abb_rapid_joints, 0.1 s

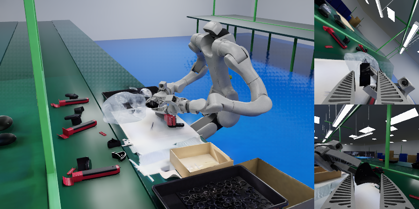R joints -109 -36 -9 -125 20 13 24, 381 5 151, 64 77 1, 77 -64 2, 75. L joints 100 29 -20 -133 -73 58 -27, 378 44 167, 45 -87 -19, -52 -43 74, 61. Camera 982 1678 803, -33 -88 -34, -94 35 0
T_ROB_R: MoveAbsJ [-109.5,-35.7,-9.0,-125.4,20.1,13.2,23.6], vmax, fine, tool0;
T_ROB_R: g_MoveTo 74.5;
T_ROB_L: MoveAbsJ [99.8,29.3,-20.4,-132.7,-73.0,58.0,-26.9], vmax, fine, tool0;
T_ROB_L: g_MoveTo 60.9;

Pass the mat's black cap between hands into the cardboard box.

T_ROB_R: g_MoveTo 47.4;
T_ROB_L: MoveAbsJ [99.2,29.5,-19.3,-132.5,-73.2,57.1,-25.8], vmax, fine, tool0;
T_ROB_L: g_MoveTo 61.9;
